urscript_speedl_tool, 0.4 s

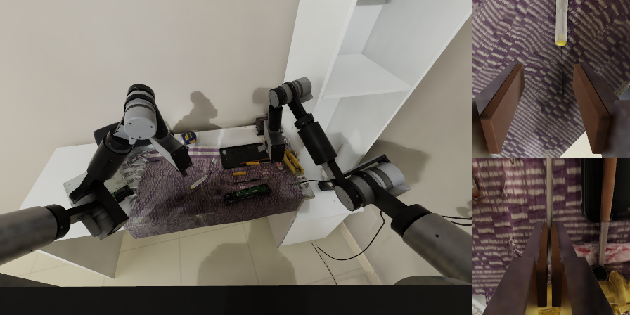R 146 593 499, 10 99 1, -7 0 100, 2. L -187 520 397, 7 100 7, 72 0 -69, 29. Base. Head 0 49. Camera 634, 0 75 66, 100 0 0

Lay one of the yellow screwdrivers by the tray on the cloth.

speedl(in_tool([0.001, 0.005, 0.003, 0.00, 0.00, 0.02]), a=5) # right
rq_move(255) # right
speedl(in_tool([0.000, 0.000, 0.000, 0.00, 0.00, 0.00]), a=5) # left
rq_move(153) # left
set_base([0.000, 0.000, 0.000])
set_head([0.00, 0.00])
